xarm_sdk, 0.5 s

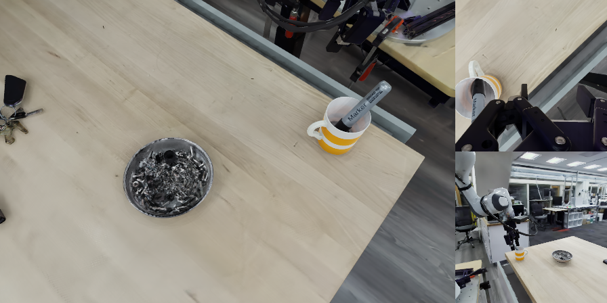R 358 130 152, 17 -18 -97, -61 -79 3, 64. Camera 759 337 548, -30 -35 -89, -75 66 -1
arm.set_servo_cartesian([358.0, 129.7, 152.1, 178.0, -14.1, -37.3])
arm.set_gripper_position(621)

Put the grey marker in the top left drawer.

arm.set_servo_cartesian([372.1, 209.8, 170.2, 178.5, -14.3, -25.9])
arm.set_gripper_position(626)
